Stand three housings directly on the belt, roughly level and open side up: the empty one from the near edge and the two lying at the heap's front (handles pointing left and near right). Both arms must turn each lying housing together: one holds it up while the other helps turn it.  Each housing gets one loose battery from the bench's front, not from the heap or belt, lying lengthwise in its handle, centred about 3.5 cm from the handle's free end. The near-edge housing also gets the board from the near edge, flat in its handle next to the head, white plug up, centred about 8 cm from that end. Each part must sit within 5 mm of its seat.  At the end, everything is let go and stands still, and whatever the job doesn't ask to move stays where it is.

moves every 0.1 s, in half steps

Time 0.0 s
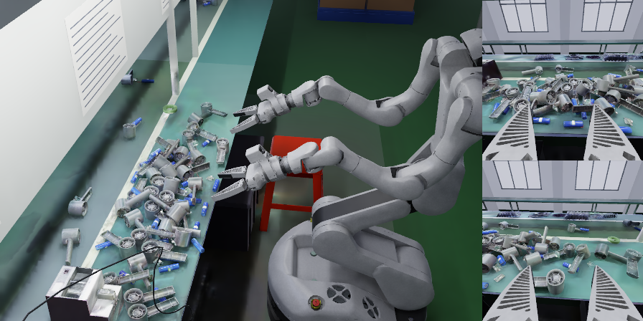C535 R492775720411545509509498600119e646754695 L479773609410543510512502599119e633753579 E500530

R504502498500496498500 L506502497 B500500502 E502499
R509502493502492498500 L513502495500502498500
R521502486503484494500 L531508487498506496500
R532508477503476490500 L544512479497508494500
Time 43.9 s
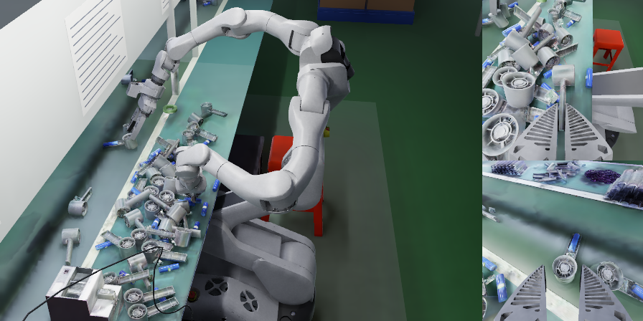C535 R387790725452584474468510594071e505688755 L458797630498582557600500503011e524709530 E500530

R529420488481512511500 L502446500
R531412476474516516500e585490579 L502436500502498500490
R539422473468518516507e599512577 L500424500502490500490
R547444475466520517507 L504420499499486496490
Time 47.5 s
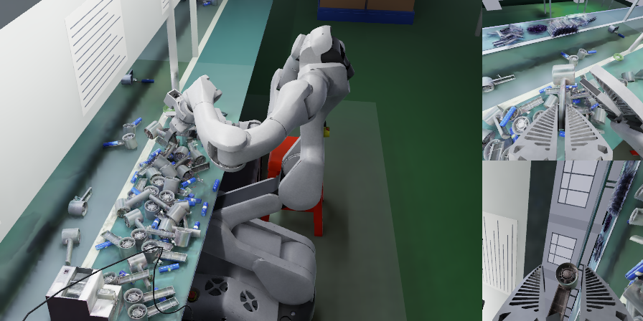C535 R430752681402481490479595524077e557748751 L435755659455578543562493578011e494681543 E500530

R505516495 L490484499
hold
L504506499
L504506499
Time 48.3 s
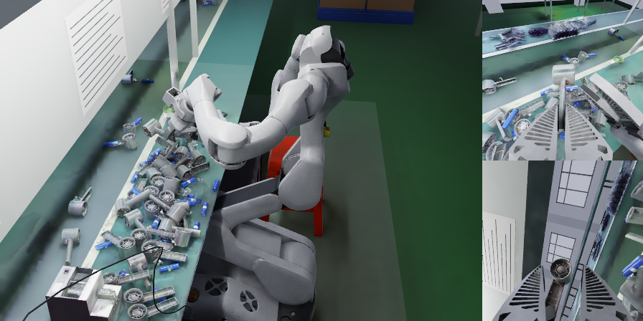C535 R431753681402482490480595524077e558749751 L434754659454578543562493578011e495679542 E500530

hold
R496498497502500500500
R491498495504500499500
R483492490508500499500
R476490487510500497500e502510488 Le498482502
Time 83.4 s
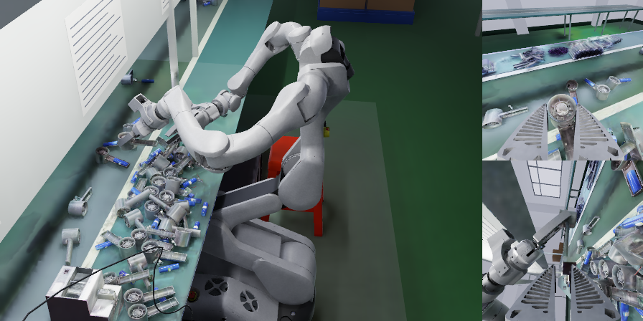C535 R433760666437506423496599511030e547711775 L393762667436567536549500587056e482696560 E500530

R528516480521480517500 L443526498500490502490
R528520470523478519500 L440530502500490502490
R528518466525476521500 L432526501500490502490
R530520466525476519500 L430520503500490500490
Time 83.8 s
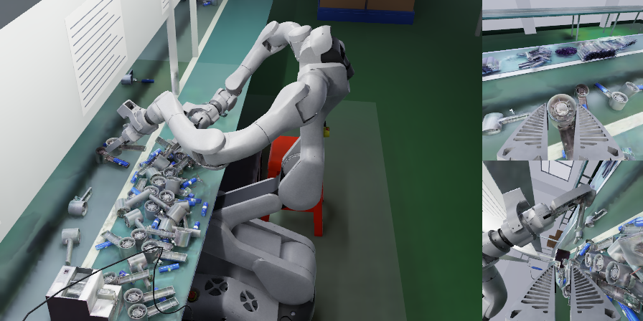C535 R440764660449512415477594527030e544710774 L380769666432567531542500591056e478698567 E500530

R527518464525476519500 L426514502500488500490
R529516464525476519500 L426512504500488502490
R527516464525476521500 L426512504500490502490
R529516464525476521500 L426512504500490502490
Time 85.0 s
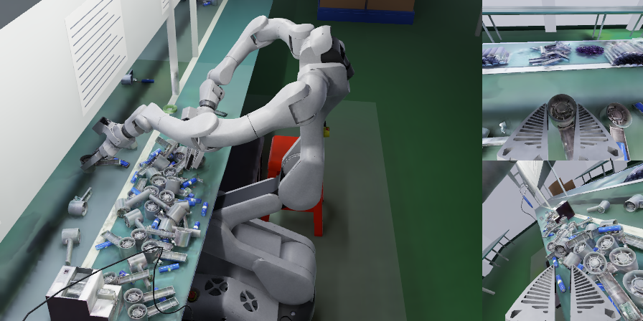C535 R457775640482546413425550542030e528704770 L354788666427566516522500598056e473701595 E500530

R531516463527474519500 L498530502e506522517
R531516463525474521500 L504530501
R530520466525474521500 L502516500
R528524468527476521500 L500504500
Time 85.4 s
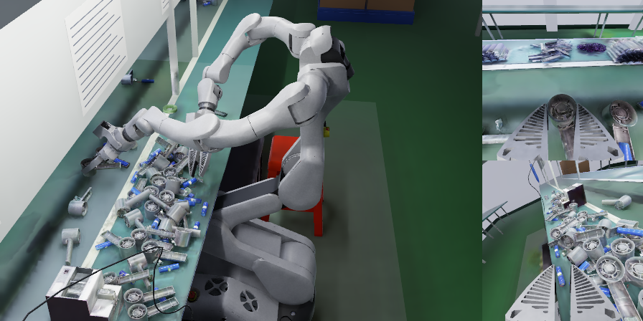C535 R462779633489559420412531536030e519701766 L354792667427566516521500598056e474704597 E500530

R529530472527476521500e453492468
R529532474525474521500e455494466
R520520483516484512500
R516518486513488510500
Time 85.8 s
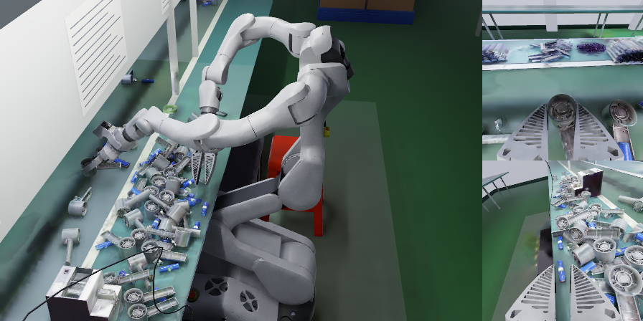C535 R466784629491569428405516527030e511699760 L354792667427566516521500598056e474704598 E500530

R513520488516486512500
R516520486515486510500
R509512493509492505500
R508512497507494505500
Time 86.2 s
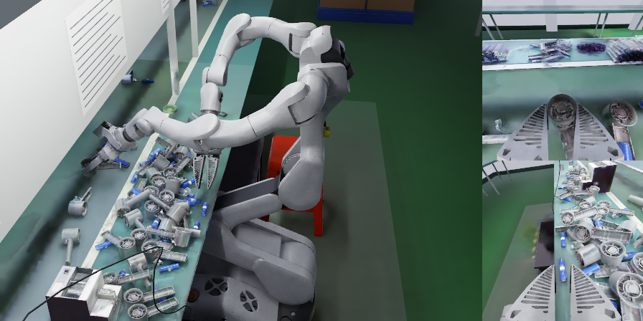C535 R468787626492573433403509521030e507698756 L354792667427566516522501598056e474704598 E500530

R506514499509492507500
R510512497509492507500
R507510495509494505500
R506510497506494503500
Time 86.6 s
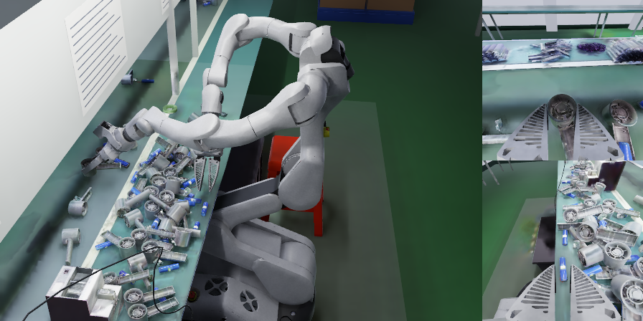C535 R469789625492577436401503516030e504697753 L354792667427566516522501598056e474704598 E500530

R506510497506494503500
R506510499507494505500
R504508501506496503500
R502504502
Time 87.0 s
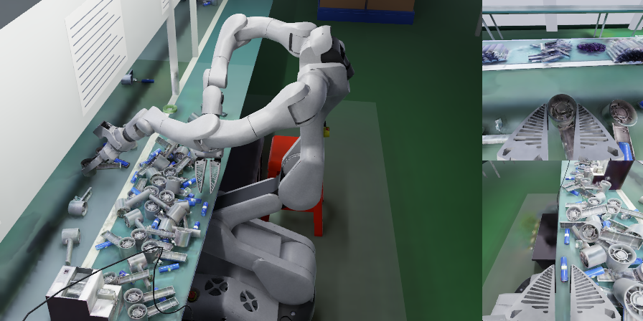C535 R470790624492578438401500513030e502696751 L354792667427566516522501598056e474704598 E500530

R501504504
hold
hold
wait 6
R499506496 L500504498
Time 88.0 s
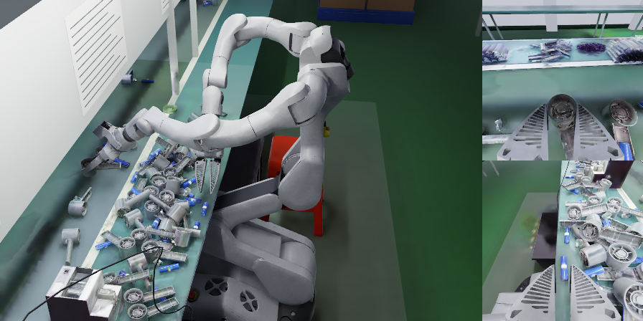C535 R470790625492579439401501513030e502696751 L354792667427566516521501598056e474704598 E500530

R499512494 L500508498
R498528486500496500500 L500516500500498500490
R497540480498494500500 L503524504
R501546476498494500500 L503530506
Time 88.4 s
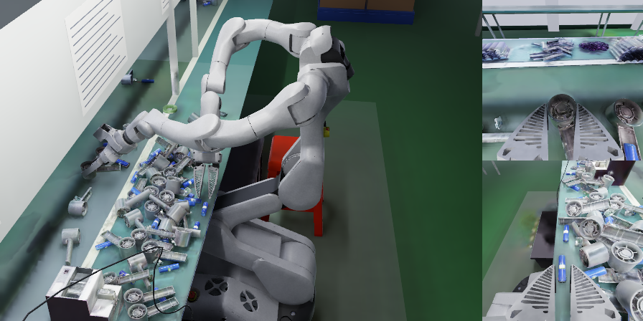C535 R468795623493579439401500512030e501699749 L354794666426566514520501598056e474705599 E500530

R502548473 L503530504
R505538477 L503524504
R506528481 L503520506
R500518486 L503512506
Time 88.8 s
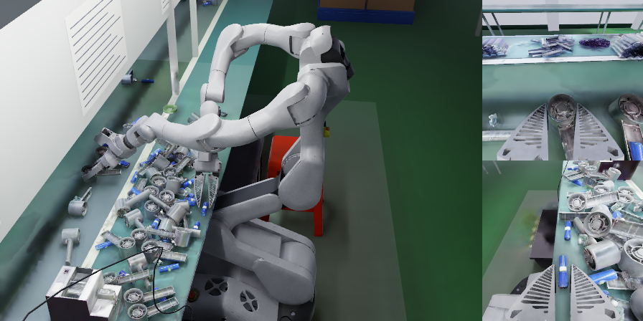C535 R468803620494579439401501511030e500704745 L354799666426566514520501598056e475706602 E500530

R501512490 L503508504
R501504494498498500492 L503504504500502500517
R501500494498498500492 L503504504500502500517
R501500496500498500495 L503502504500500500513
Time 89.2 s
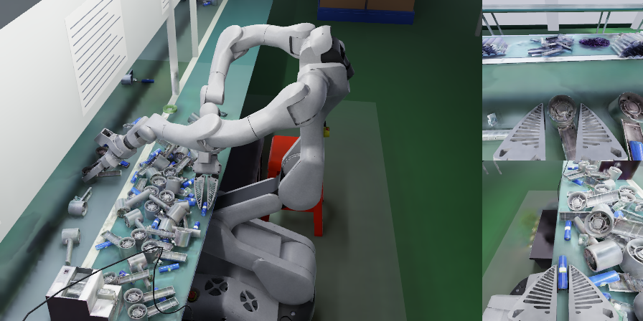C535 R468804619494579439401501511021e500705744 L354800666426566515520501598069e475706602 E500530

hold
Re504510499
Re504510501
hold
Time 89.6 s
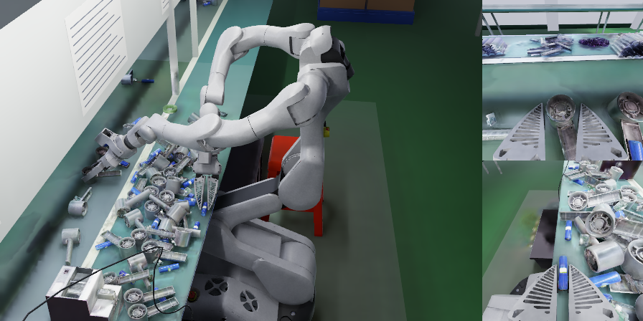C535 R468804619494579439401501510021e500706744 L354800666426566515520501598071e475706602 E500530

R500498498500500502489
R500498498500500502489
R498500500500500500494
R496498501500500500494
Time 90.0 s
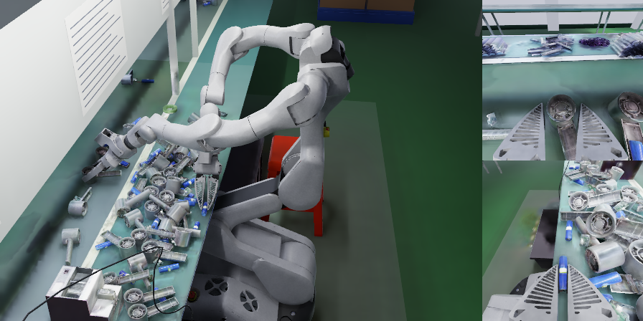C535 R469804619494579439400501510016e500706744 L354800666426566514520501598071e475706602 E500530

R498498500500500500494
R500500500500500500504 L502494500
L506490499
R500494500 L512476496
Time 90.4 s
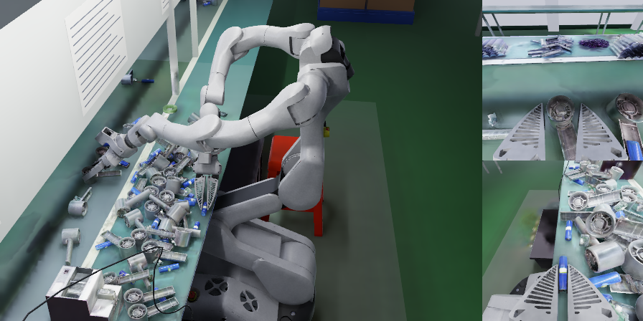C535 R469804619494579439400501510016e500706744 L355798667426566514520501598071e475706600 E500530

R500486500 L517466494
R498470500 L520458483
R494456503500502500500 L523456475
R483442510500508500500 L519462461
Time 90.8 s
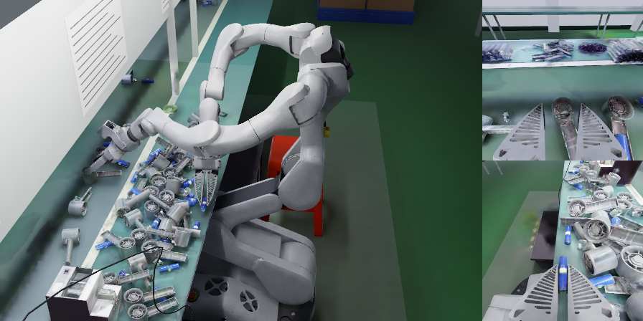C535 R468798619494579439401501511016e500703745 L358790664426566515520500598071e475706590 E500530

R472436518500512500500 L516470453
R474450518500510500500 L511480458e511510450
R468452520500510500500 L511484460e512510454
R463446525500514500500 L514490458
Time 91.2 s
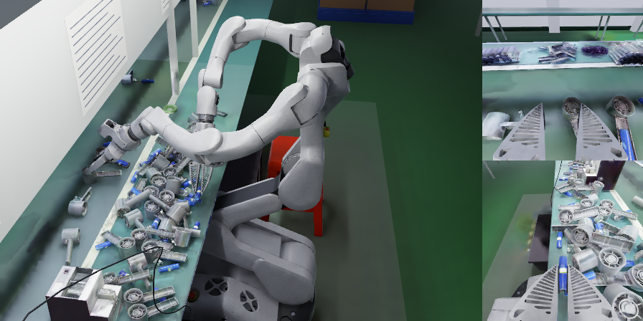C535 R463787622489579439402501518016e500698748 L361785657426566515520500598071e477707581 E500530

R453440528500518502500e509482519 L512486454
R470462520500512502500e508492511 L508490467
R475470522500512498500 L508490467
R467460527500514498500 L511484462
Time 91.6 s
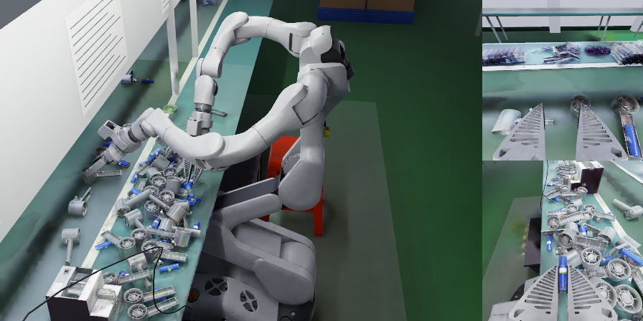C535 R456779627484578440404501527016e502694751 L362782650426566515520500598071e479707574 E500530

R451444529500518500500 L510480452
R448452533502520500500 L511480448
R443460538502522500500 L513478444
R463476525500514502500e505498507 L509486460
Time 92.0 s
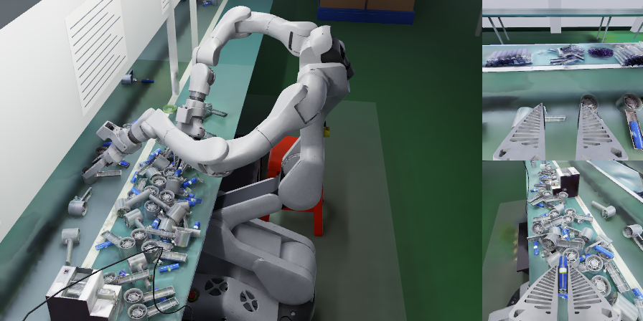C535 R446770633476579443408500540016e502690753 L364778641426566515520500598071e481705565 E500530

R461488525500516502500e507510505 L507488465
R452500533500522498500 L511486464
R443502540500528498500 L509484460
R441500540500528498500 L509486464
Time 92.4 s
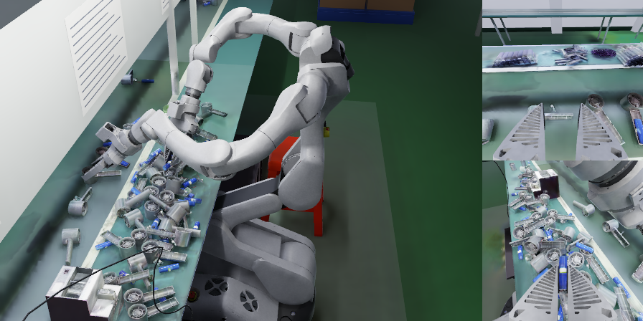C535 R437769638468579447414500551016e503692753 L366776636426566515520500598071e484704560 E500530

R441500538500526498500 L508488473
R437500539498526500500 L505492479
R438500537498526500500 L504496487
R440500536498528498500 L503498496
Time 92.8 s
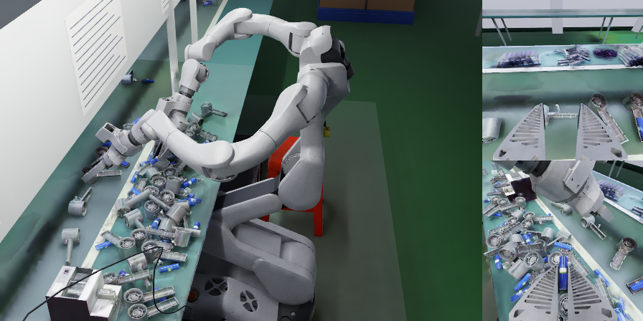C535 R424769648458579455427500568016e503693753 L366774632426566514519501598071e485703557 E500530

R438498537500528500500
R440498534500526500500e494518487
R440498534498526500500e492522485
R447510537499526496500
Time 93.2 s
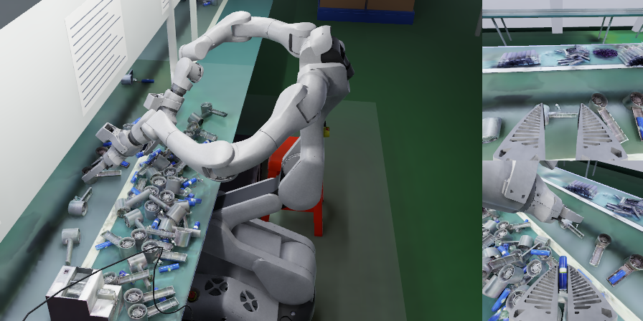C535 R411768656450579464441500581016e502695751 L367774631426566514520501598071e485703557 E500530

R444508536500526498500
R440498532498526500500
R442502532498526500500
R442504532498526500500
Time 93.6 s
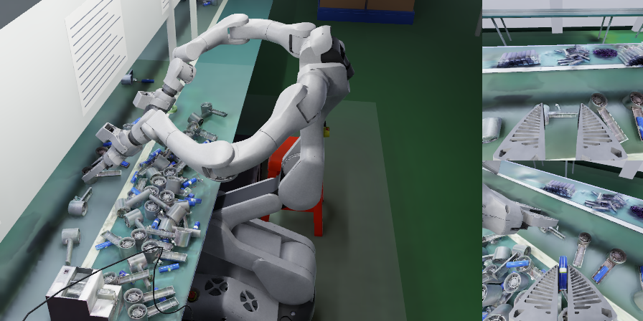C535 R399769664444579473456500590016e500697748 L367774631426566514520501598071e485703557 E500530

R453520525498526498500
R462532521498526498500
R477548511500524498500
R487552506500522498500e497542474
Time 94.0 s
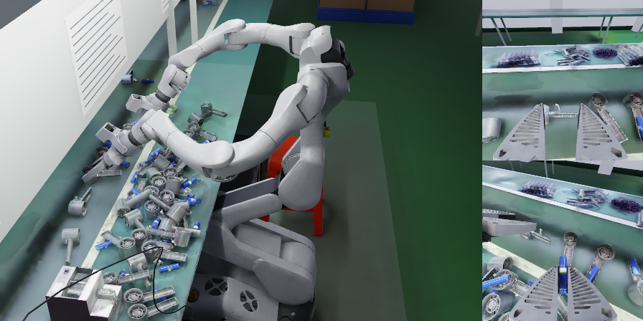C535 R391775669440579484473500596016e498701743 L367774632426566514520501598071e485703557 E500530

R498540498498514498500e500532484
R500534498498510498500
R496532503500510500500
R498532502500510500500
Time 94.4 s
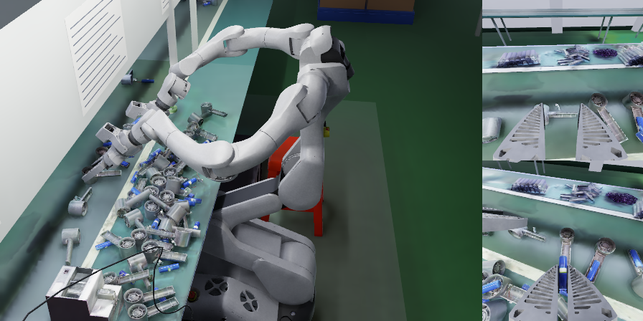C535 R390781669439579488480500598016e498706740 L367774632426566514520501598071e485703557 E500530

R498528500500508500500
R498524502500508500500
R498520502500506500500
R498516502500506498500e495492495
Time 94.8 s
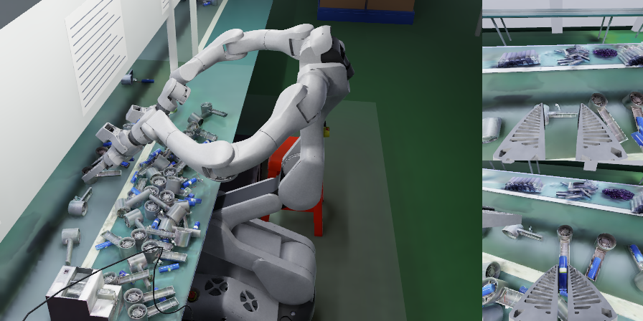C535 R390784669439578490484501599016e498708739 L367774632426566514520501598071e485703557 E500530

R498512502e494486497
R494502497500504502500
R496506497
R500512500500504500500
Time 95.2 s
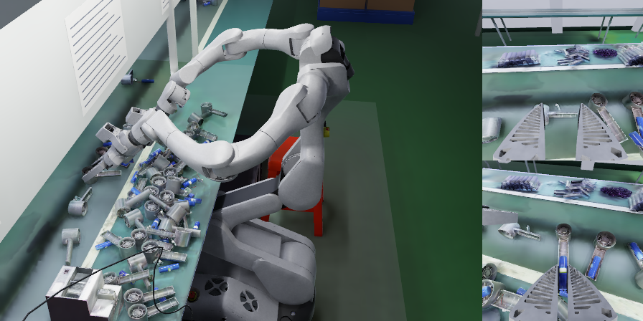C535 R389787669439579492487500599016e497707738 L367774632426566514520501598071e485703557 E500530

R500508502
R500506502
hold
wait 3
R494504499
